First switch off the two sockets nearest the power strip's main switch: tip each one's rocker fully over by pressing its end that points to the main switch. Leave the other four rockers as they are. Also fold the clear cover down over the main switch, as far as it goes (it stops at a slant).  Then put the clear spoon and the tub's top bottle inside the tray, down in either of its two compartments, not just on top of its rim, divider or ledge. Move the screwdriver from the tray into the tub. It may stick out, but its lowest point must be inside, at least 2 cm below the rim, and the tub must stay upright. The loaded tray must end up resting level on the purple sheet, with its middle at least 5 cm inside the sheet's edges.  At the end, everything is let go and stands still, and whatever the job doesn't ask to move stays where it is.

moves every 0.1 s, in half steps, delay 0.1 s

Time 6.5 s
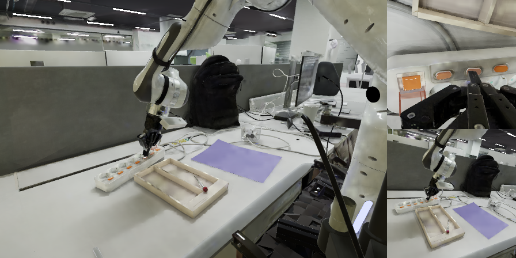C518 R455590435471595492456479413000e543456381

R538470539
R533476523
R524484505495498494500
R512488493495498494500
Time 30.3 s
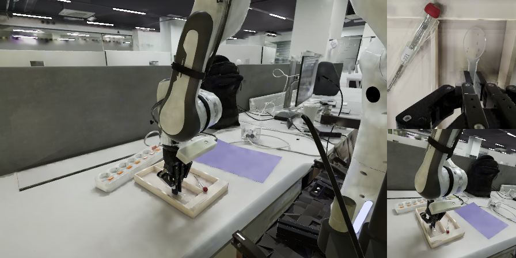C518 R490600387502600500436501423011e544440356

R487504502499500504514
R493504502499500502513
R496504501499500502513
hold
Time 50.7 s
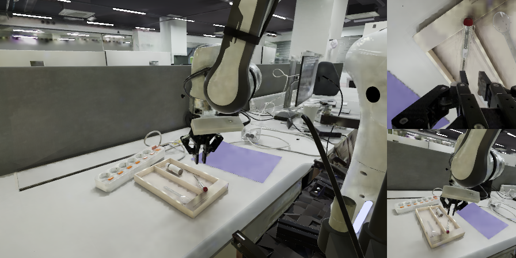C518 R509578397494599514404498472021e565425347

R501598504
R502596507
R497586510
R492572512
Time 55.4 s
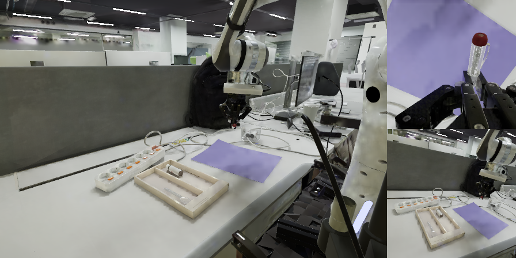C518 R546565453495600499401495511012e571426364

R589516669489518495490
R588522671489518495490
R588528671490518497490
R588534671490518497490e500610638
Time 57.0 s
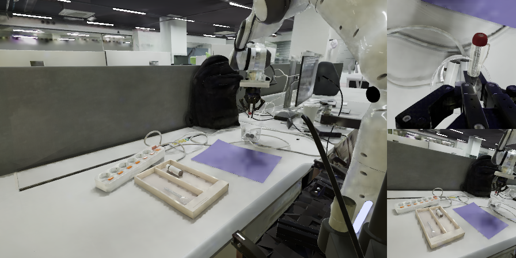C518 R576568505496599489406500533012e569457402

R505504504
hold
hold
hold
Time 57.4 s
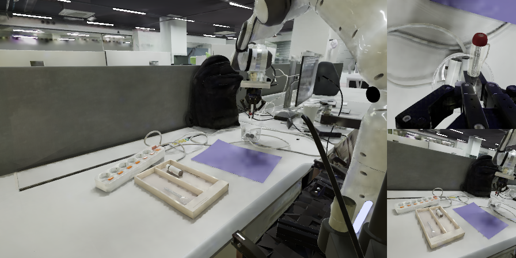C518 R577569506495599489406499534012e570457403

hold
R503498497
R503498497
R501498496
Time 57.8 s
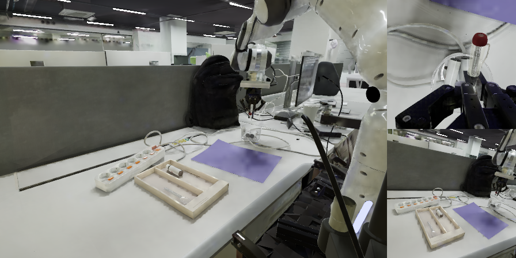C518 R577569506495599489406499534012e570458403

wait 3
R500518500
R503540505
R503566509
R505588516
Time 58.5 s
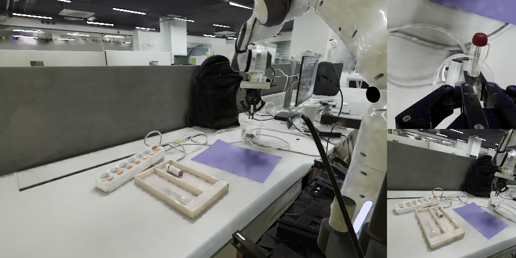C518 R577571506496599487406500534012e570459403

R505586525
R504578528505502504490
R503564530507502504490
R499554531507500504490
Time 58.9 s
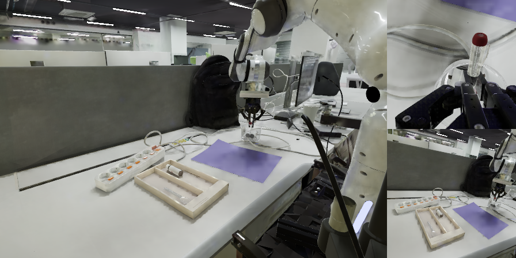C518 R578582505498599485406503534012e570464406

R498536529507500504490
R496524526506500506490
R497514524506500506490
R497510522506500506490
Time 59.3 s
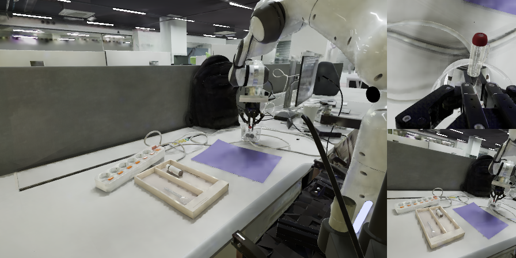C518 R578587506498599486406503534012e570468408

R498510520506500506490
R497510518506500506490
R500510515505500504515
R501508511503498503515
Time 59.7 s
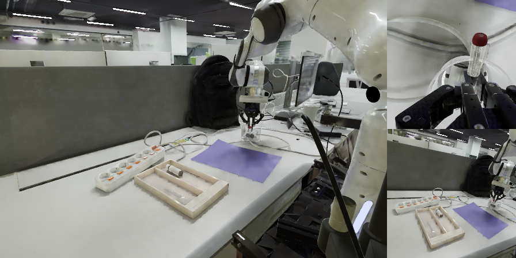C518 R578587508496599487406501535012e570469408

R500504506502498501515
R499500504502498501506
hold
hold
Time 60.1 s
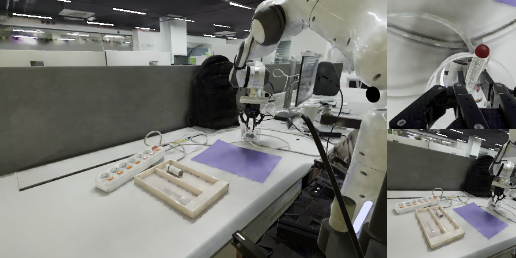C518 R578588509496599488406500534027e571469409

hold
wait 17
R501476496
R501454496
R497420489
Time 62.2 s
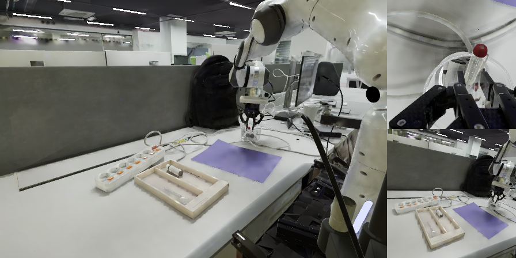C518 R578587509495599489406499534027e571468409

R494392479
R472402441496486499500
R451422408496472499500
R428450367498458499500
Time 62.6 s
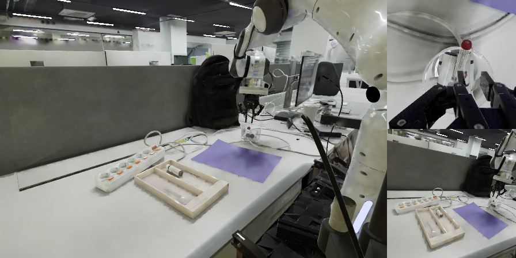C518 R575575509495599491405498531027e569461404

R414472344501450498500
R408482330503446497500
R407482325504444499500
R409482326504444499500
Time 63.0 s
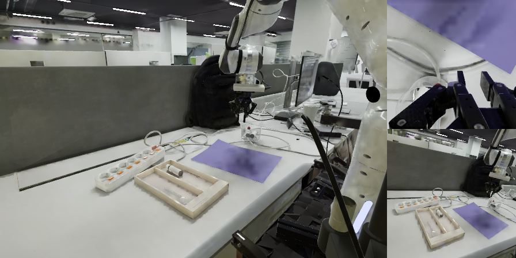C518 R559571490497600491400498506027e564447391

R411480331506446502500
R412482337506448502500e536416402
R410486341505448504500
R409490345505450504500
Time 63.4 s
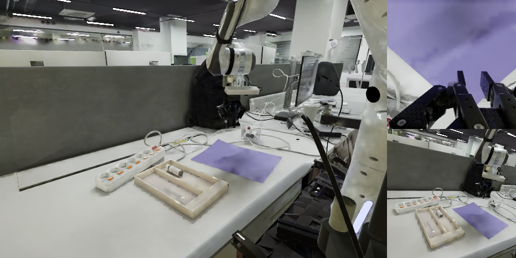C518 R545571469500600492402498482027e563437378

R410494349508452502500
R411500354508456502500
R410504358508458502500
R408508361508460502500
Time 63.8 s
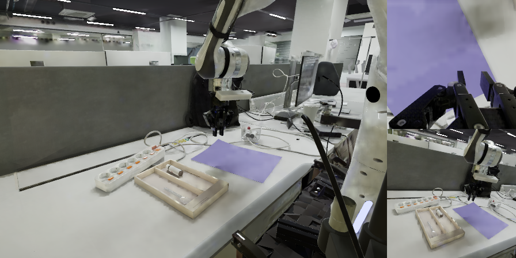C518 R528572444500600494410498457027e566429367

R407510365508462502500
R406514369506466502500
R404518370506466502500
R408518382506470500500
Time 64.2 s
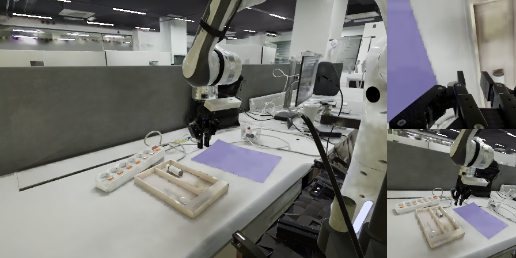C518 R511575418500600496424497436027e564427358

R412520392506472500500
R432516423506480500500
R449516449506486500500
R471512485504494499500
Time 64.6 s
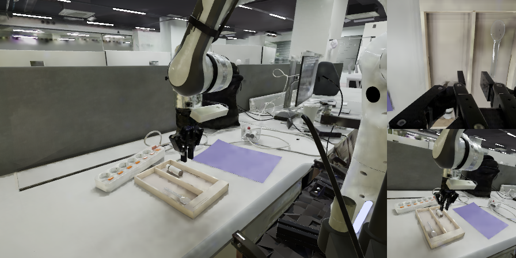C518 R498578399499600498435498424027e561427353

R488510507
R494508519
R494508519
R494508519
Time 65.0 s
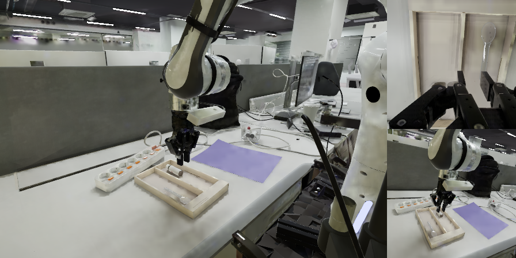C518 R496578396499600498437498422027e560427352

R494508519
R494506519
R495504517
R493502515
R493500508
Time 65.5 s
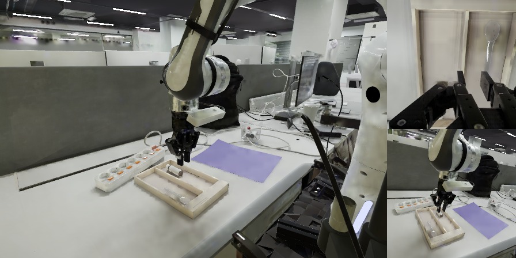C518 R496579398500600499436499423027e559428353

R497500503
hold
hold
hold
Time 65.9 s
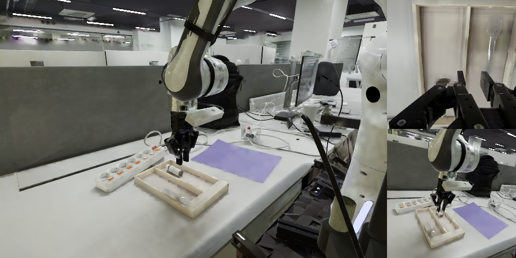C518 R495579399500600500436499423027e558429353

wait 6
R492518506
R481538515
R467570527
R453596538
R453600536
R457594531
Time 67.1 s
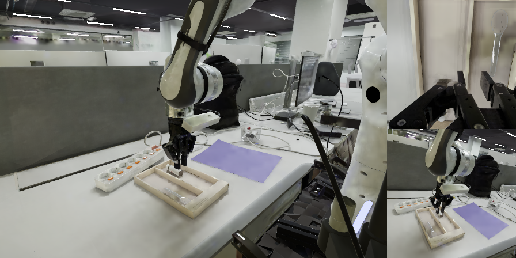C518 R493586401501600499436500423027e553433356

R466582521
R473570515
R478546510500500506500
R481528509500500506500
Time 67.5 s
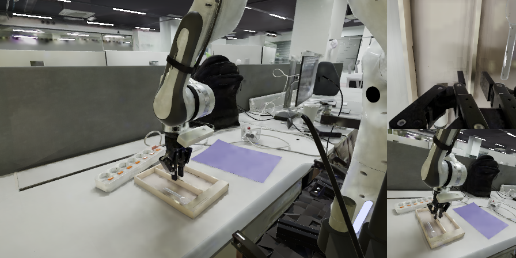C518 R490597404502600499436501424027e544441360

R483514507500500506500
R486506506502500507500
R488504505502498507500
R489506503500498506500
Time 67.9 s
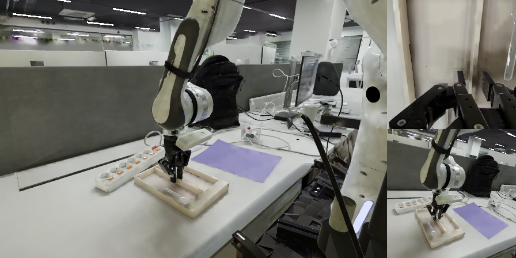C518 R489599404502600499435501424027e542443361

R494506500
R498506501
R499504502502500501472
R499502502500500500472
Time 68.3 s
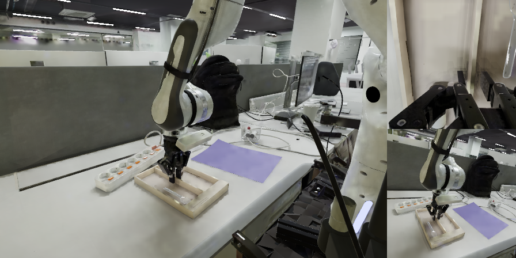C518 R488600405500600499436499423025e542444362

R498500499500500500476
R498498499500500500486
R498498499500500500495
R500498500500500500495
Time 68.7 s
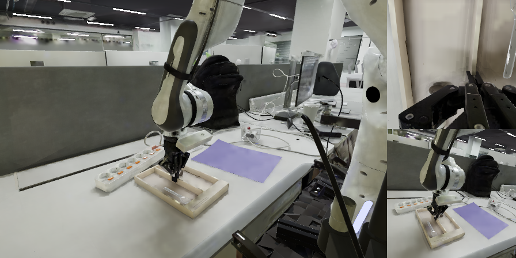C518 R488600405500600499436499423004e542444362

R500498500500500500495
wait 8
R500482500
R500464500
R506438502
R511412503
R535408517
R559412526
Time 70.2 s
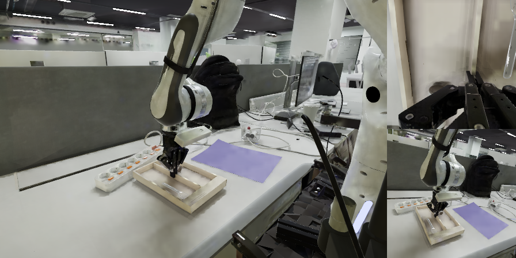C518 R486595407498600500435499424005e544442361

R597438544499494496495
R622462558500494494495
R637478571498492493495
R640486576497492495495
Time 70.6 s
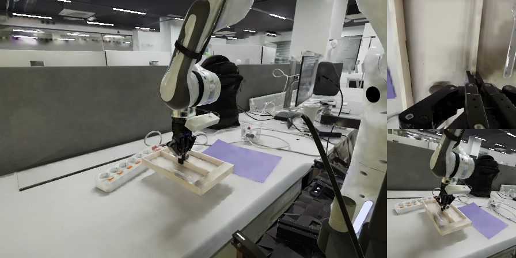C518 R493587414498600500436499423005e551436361

R636486577499492498495
R630484575499492498495
R626484574500494500495
R622482573500494500495
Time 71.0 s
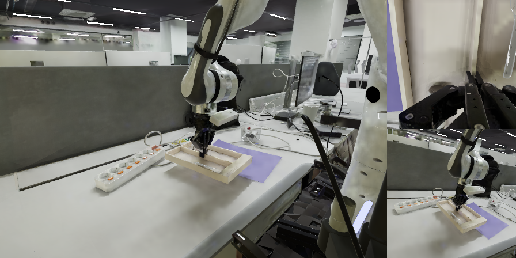C518 R515587430500600500439500421005e557435368

R620484572500494500495
R618484573500494500495
R613488570499494502495
R607492568498494501495
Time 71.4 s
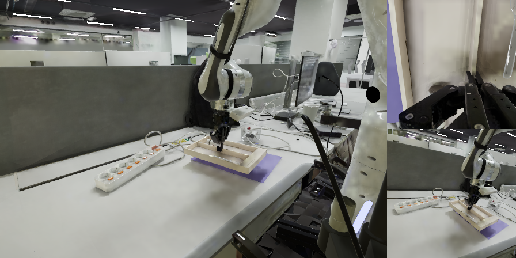C518 R532587443500600500441500419005e563434375

R583506557
R561522546
R530546524
R510566509
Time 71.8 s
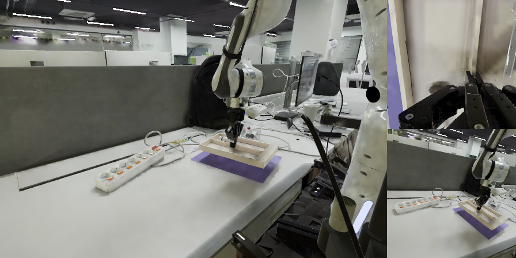C518 R547587452499600500442500418005e568435380

R497566503
R494558505
R495544509
R497534510
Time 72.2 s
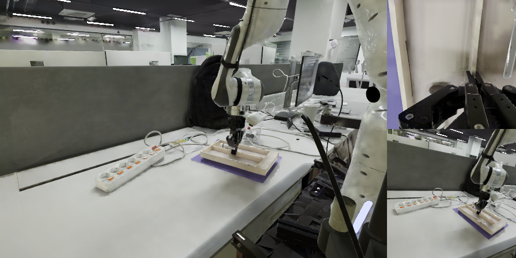C518 R547596451500600498443499418005e566440385

R499520510
R500514508
R500510508
R500508508
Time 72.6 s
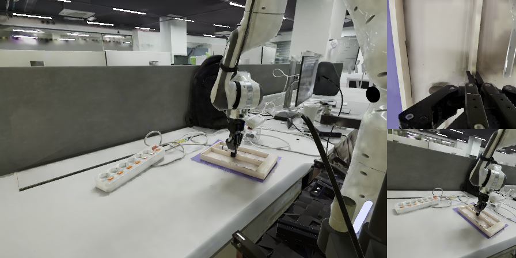C518 R547598452500600499443499418005e565442386

R500508506
R500508506
R500508506
R501508504
R501508504
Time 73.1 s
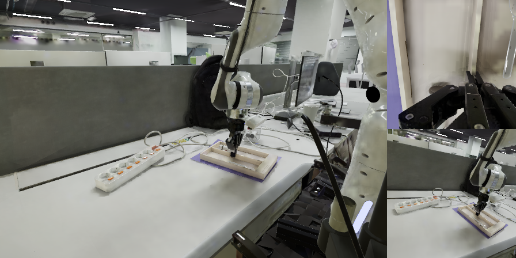C518 R547598452499600499443499418005e565442387

R501508504
R501508504
R501508504
R501508504
R501508504
R501508504
R501508504
R501508504502498499527
R501508504502498499526
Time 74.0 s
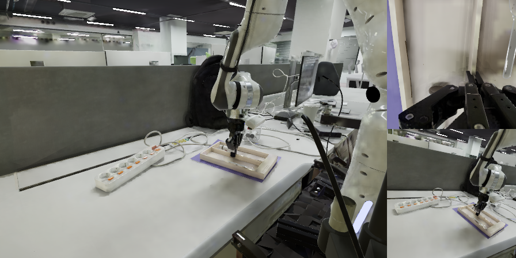C518 R547598452499600499443498418005e565442387

R501508502502500499525
R501502498500500500515
R501496496498500499505
R502496494
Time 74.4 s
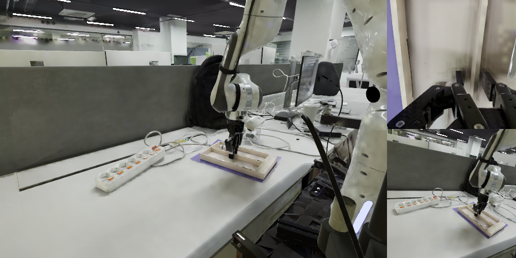C518 R547600453500600500443500418031e565443388

R502496494
R502496494
R502496494
R502496494
R502496494
R502496494
R502478494
R502460494
R504422493
R502386492
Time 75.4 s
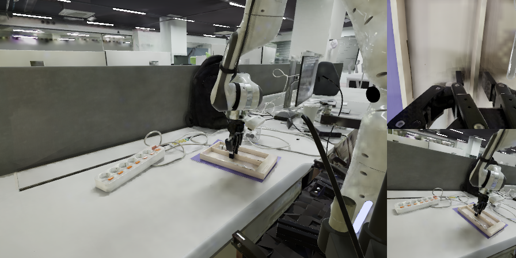C518 R547599453500600499443499418031e565442387

R507350483502500501530
R516330467502502501530
R522334454502502501540
R525346447502502501536
